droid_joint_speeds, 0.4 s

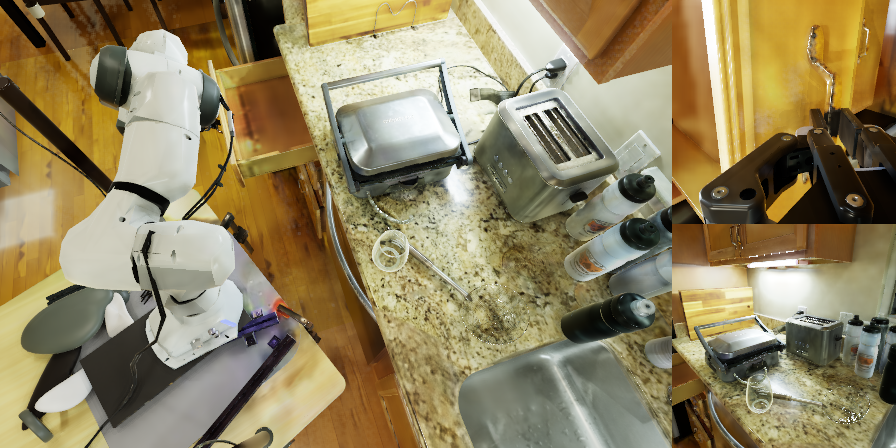R joints 49 74 35 -79 -91 101 55, 319 579 -125, 69 -26 -68, -64 23 -74, 14. Camera 90 -339 871, 27 33 -90, 77 -64 0

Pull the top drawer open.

[0.07, 0.04, 0.02, 0.06, 0.03, -0.06, 0.00, 1.00]
